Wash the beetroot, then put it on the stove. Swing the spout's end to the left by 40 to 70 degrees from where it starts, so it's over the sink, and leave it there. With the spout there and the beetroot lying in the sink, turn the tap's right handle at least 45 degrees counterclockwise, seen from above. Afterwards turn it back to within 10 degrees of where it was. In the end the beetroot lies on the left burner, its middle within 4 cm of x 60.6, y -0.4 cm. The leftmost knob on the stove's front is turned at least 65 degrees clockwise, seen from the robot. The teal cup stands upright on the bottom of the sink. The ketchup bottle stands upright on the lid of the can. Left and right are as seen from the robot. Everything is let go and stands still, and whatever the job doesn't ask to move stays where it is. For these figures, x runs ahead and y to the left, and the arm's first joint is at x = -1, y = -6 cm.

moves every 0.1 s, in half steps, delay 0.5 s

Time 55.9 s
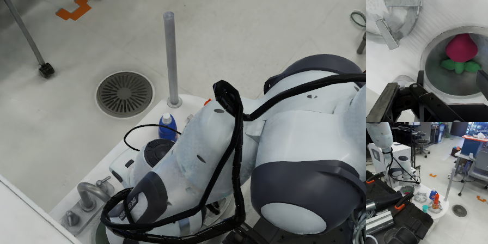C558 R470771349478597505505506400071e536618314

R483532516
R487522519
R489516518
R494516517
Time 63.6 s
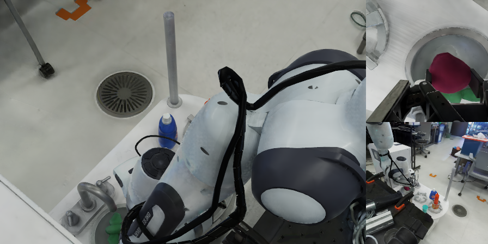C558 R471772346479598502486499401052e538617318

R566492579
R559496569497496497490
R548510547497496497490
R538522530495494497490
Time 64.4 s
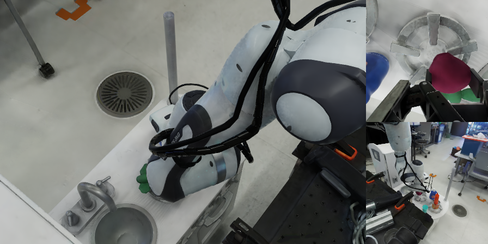C558 R489769377478598504484500401052e549614338

R495520497498496499521
R494512498498496499521
R494510498498496499521
R496510499499496498515
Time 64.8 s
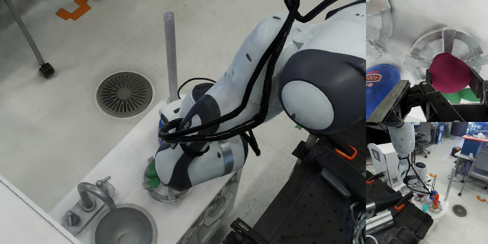C558 R493772380479598502485499401051e552615342

R498510499499498498505
R502508501
R503506503
R503502503
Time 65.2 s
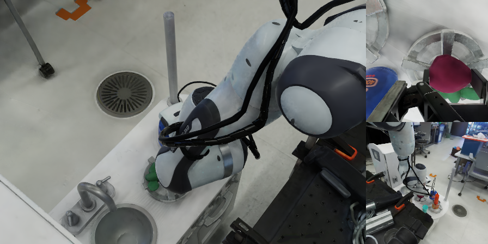C558 R493773380479598502485499401062e552617341

R503500503
R503498503
hold
hold
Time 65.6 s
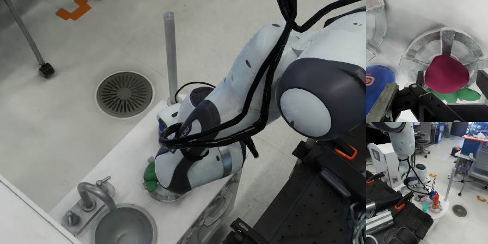C558 R492774380479598501487498401073e552618341

hold
hold
hold
hold
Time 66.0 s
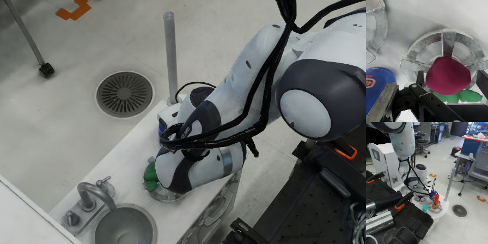C558 R492775380479598501486498401073e552619341

R501470498
R501444498
R502420499
R508404494500498500500
R524416494498484499500
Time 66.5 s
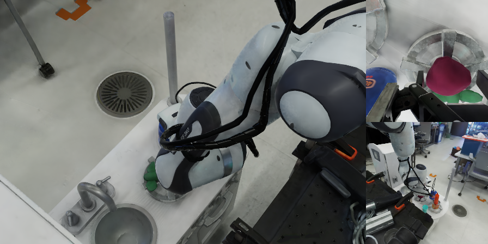C558 R492775380480598501486499401073e552619341

R539436494499474498500
R560460499499452498500
R574476503499436498500
R579484506498424499500
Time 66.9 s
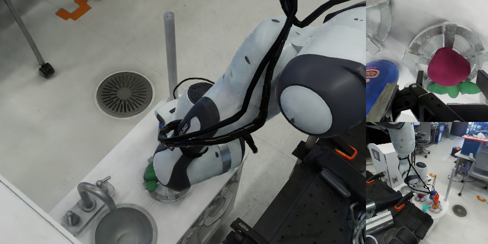C558 R491770381479598502487499401073e551615341

R579484508498418501500
R575482507496414501500
R568478507497414503500
R563476506497414503500
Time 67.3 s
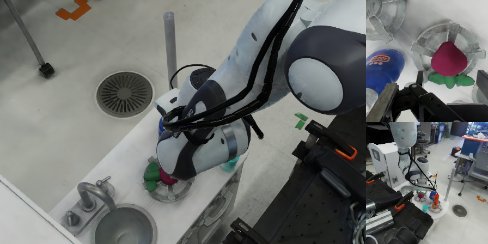C558 R494763382481598501501501400073e554607344

R561476505497412503500
R559478505497414503500
R557478504497414505500e569480538
R548484504497426505500e562486533
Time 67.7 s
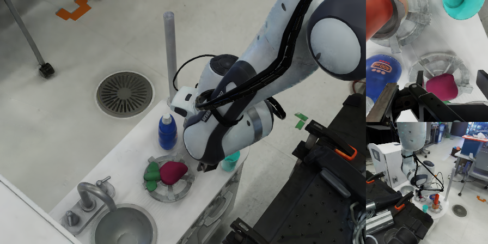C558 R508764386485599494541500409073e563605353

R543490503497438505500
R534506503496458507500
R525520500496472507500
R507518496497484510500
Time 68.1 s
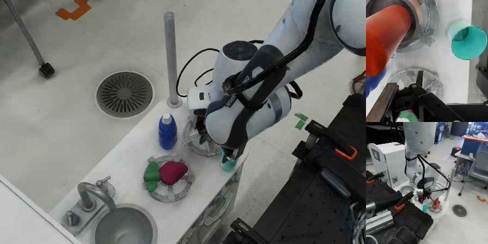C558 R519764390491599488575499434073e571604358

R493514494497490510500
R483506495497492510500
R475500500499494510500
R475498502499496510500
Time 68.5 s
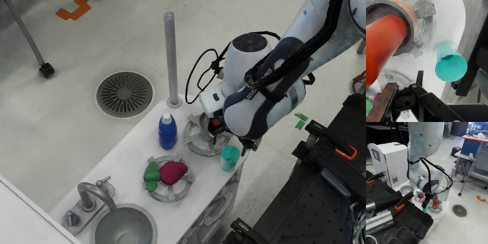C558 R529765392496599485591497458073e577604362

R475498500500496508500
R479498501500498508500
R487500501500498506500
R494502500
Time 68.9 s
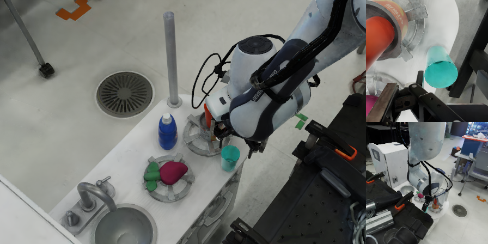C558 R532767391497599484592497461073e579605363

hold
hold
hold
hold
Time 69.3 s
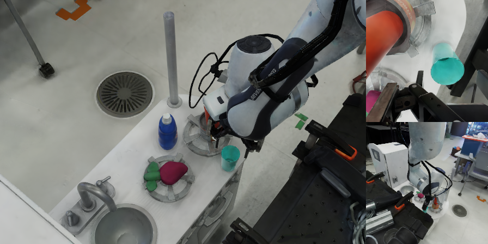C558 R529766391495599484593499463073e579606363

hold
hold
hold
R502514499501500498490
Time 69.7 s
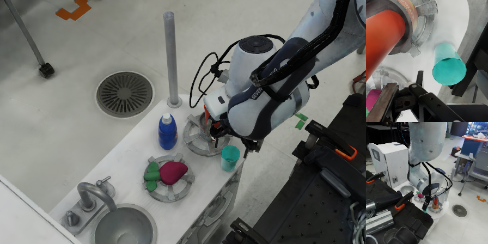C558 R529767391493598484593500463073e580606363

R505530497501500498490
R505542497501500498492
R504552501
R503540505
R500528506
R500514508502498499460
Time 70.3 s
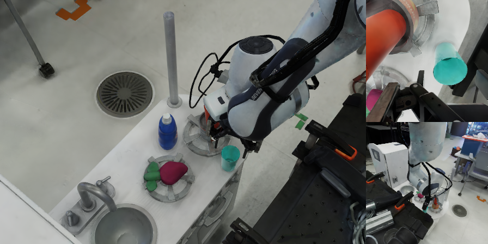C558 R529767391493598484593501463066e580607363

R500506508502498499460
R502504509502498499460
R502502507502498499460
R503504505501500498460
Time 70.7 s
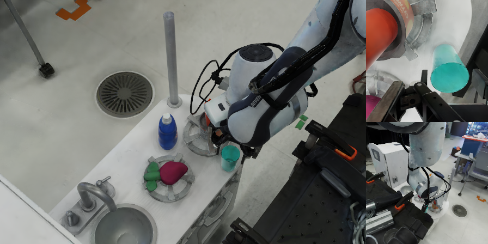C558 R529773390493598483593500463062e580611363

R503504503501500498460
R504504501501500498460
R506504502
R506502502
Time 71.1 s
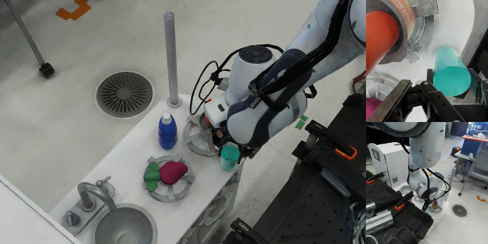C558 R529773391492598483593501463048e580613363

R506502502
R506502502
R504472499
R504442499
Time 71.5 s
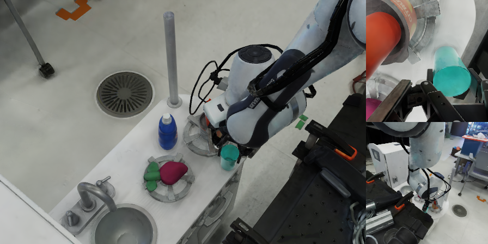C558 R528774391493598484593501463048e580613363

R495424488501504498490
R482408473499506498490
R453418442498516499490
R427434415498522499490
R406452391496528499490
R395466380496532499490
R393472379498534499490
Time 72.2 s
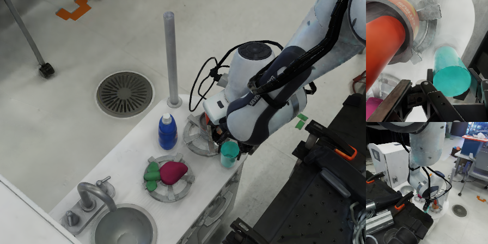C558 R528771392493599485593501463048e579610363

R395472386500534500490
R400474393500536500490
R401474398500536500490
R398482405498544499490
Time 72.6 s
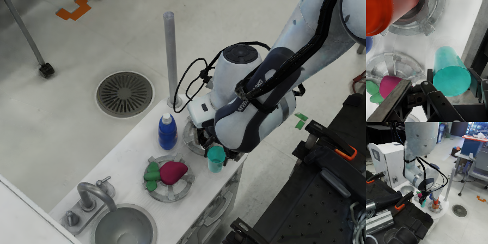C558 R517765383492599485589501455048e572604359

R393488412498552499490
R384500422500564500490
R378514429500572500490
R384532439502572501490
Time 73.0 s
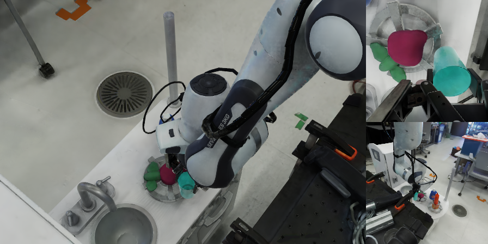C558 R499764365489598486581501441048e559604349

R390546447501570502490
R415564468499556502490e471594430
R438578484499544502490
R460588502498534501490
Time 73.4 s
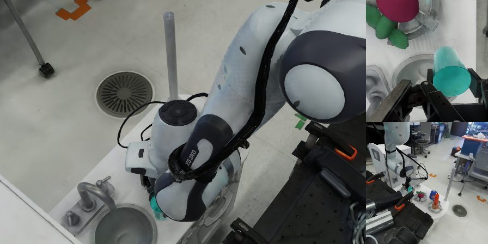C558 R483763351487599489563500422048e548605337

R474590512496528501490
R480566511496520501490
R483538508496514501490
R485516502496510501490
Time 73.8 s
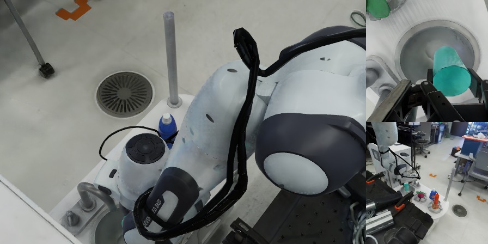C558 R467769342484599495537501407048e539614322

R488502499496508499490
R493498496494508498490
R498498493495508497490
R502500494497506497490
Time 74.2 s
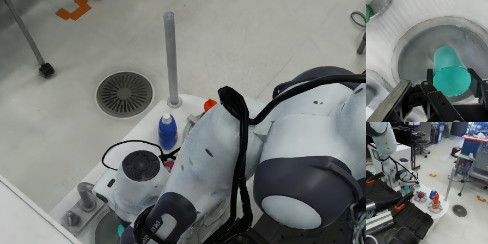C558 R465780343483598497527502404048e540627319

R503500497
R504500499
hold
hold
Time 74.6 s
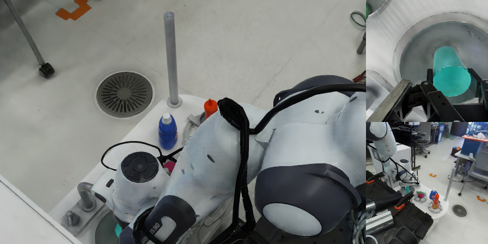C558 R463781343482598497525502403048e541631318

hold
hold
R499514498
R494526498
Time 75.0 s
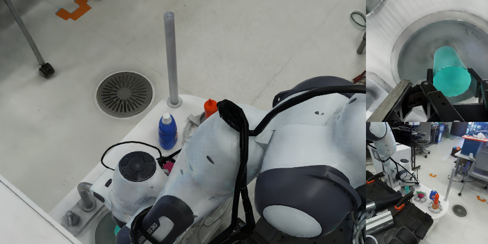C558 R463781343483598497523501403048e540631318

R492534498
R489536501
R489536501
R491534504
R490524506
R490514506
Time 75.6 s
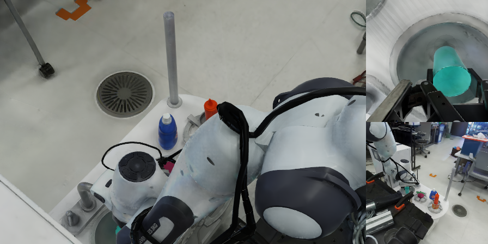C558 R463783342484599496523500403048e541632317

R490508506499500502518
R493504504499500502518
R495504505499500502518
R495504503499500502512
